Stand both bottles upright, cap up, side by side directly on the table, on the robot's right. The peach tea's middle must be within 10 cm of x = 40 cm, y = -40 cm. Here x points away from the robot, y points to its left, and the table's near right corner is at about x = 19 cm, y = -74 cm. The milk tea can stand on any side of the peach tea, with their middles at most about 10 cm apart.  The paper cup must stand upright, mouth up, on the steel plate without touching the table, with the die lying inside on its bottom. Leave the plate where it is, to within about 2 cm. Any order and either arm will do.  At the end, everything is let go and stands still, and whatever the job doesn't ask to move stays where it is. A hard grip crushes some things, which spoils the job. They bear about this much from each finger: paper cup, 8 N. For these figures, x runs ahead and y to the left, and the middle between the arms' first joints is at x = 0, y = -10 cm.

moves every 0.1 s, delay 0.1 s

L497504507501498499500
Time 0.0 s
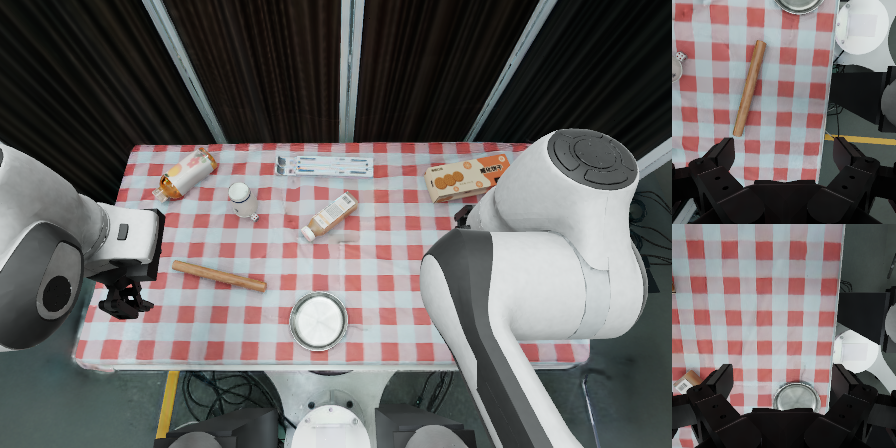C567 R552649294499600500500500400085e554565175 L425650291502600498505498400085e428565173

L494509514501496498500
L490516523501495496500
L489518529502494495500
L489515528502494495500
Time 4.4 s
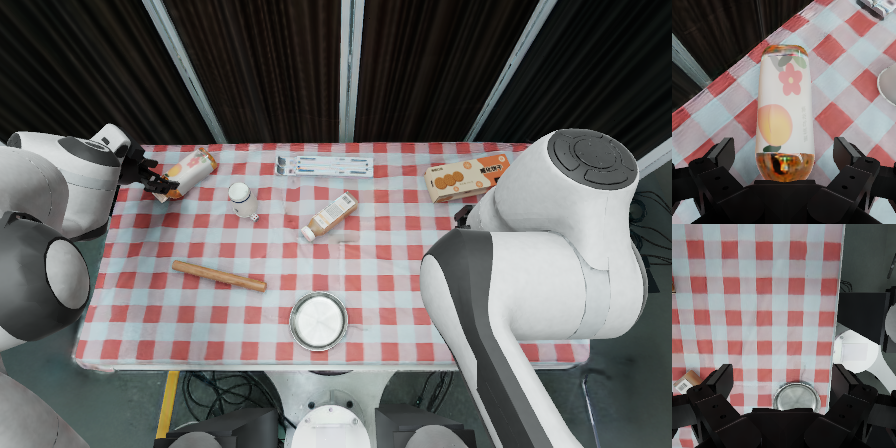C567 R552649294499600500500500400085e554565175 L393706375537585537572499430085e414583268

L501504502
L500502501
hold
hold
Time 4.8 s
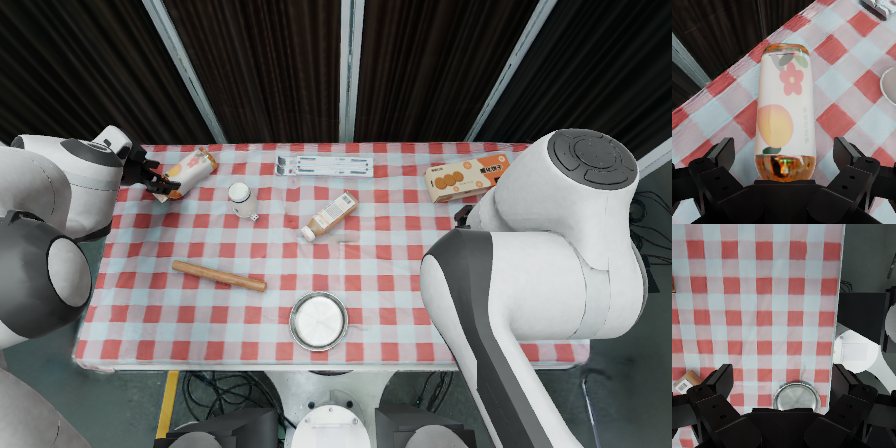C567 R552649294499600500500500400085e554565175 L394707375537585538572499431085e414584268

L503505503500501500500
L507510505
L507516506500501500500
L505516505
L503513504
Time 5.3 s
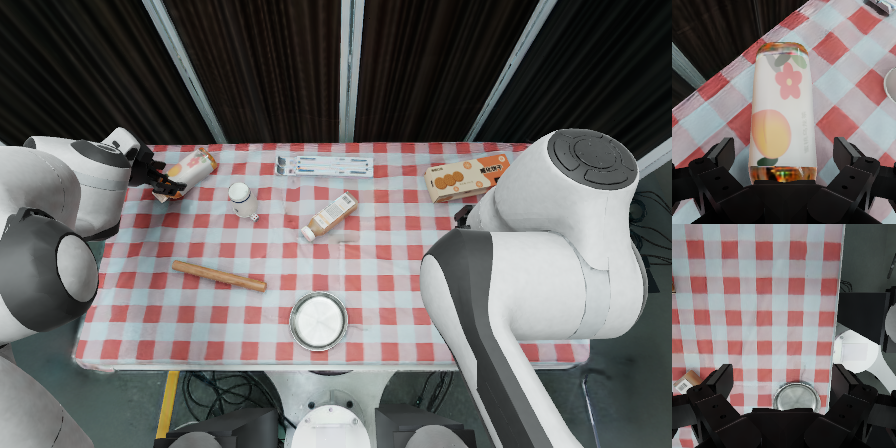C567 R552649294499600500500500400085e554565175 L396712377538585537571499430085e414586270

L502509504
L502508504
L501505502
L501505502
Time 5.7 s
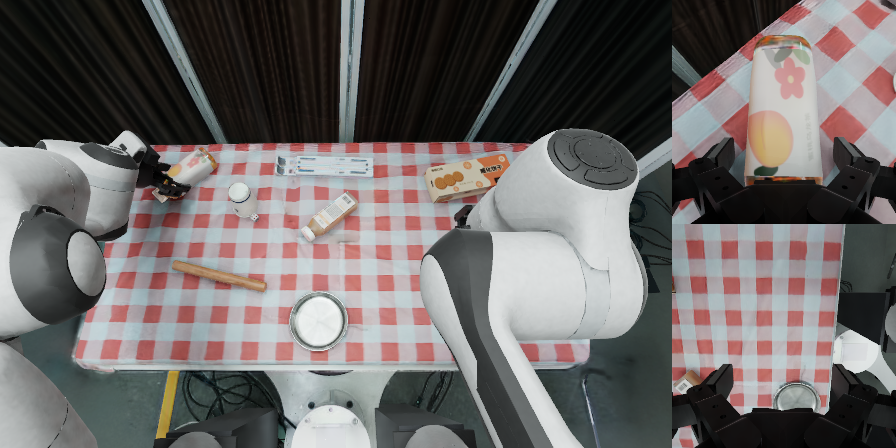C567 R552649294499600500500500400085e554565175 L397715378538585537571499430085e414589273

L501505502
L501507502
L502508502
L501505502
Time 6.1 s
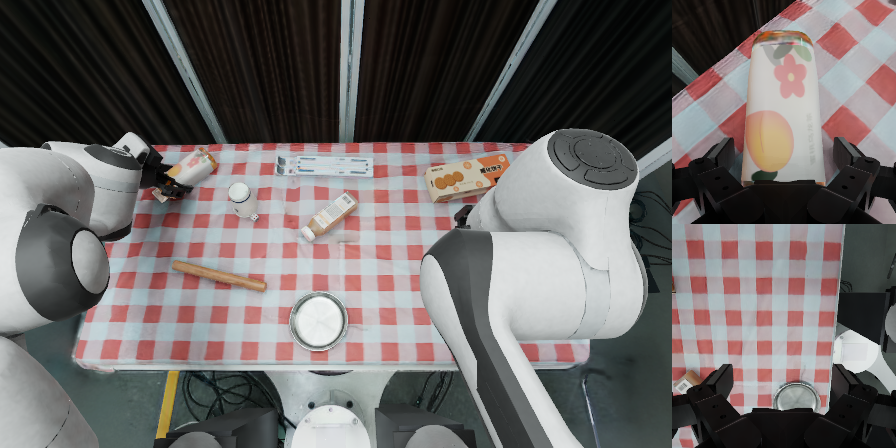C567 R552649294499600500500500400085e554565175 L398718378538585537571499430085e414591274

L500502502500500500460
L499500501500500500460
L500500500500500500460
L500501499500500500460
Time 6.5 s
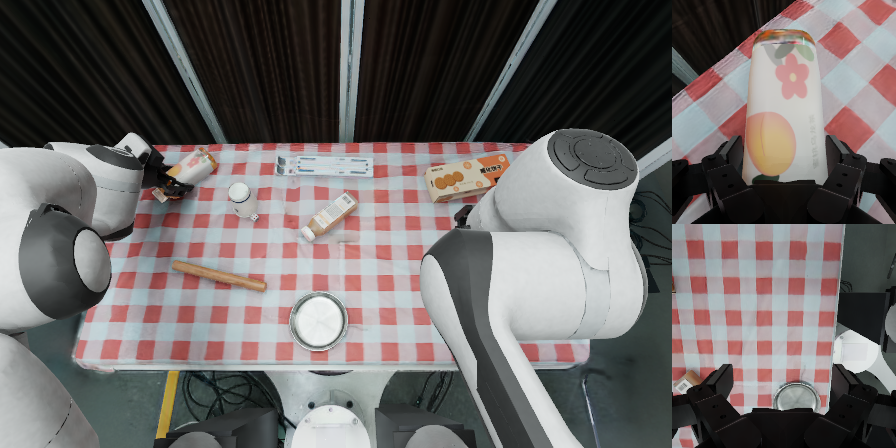C567 R552649294499600500500500400085e554565175 L398718379537585537571500430067e414591274

L500501499500500500460
L500501500500500500460
L500501500500500500460
L500494500500500500460
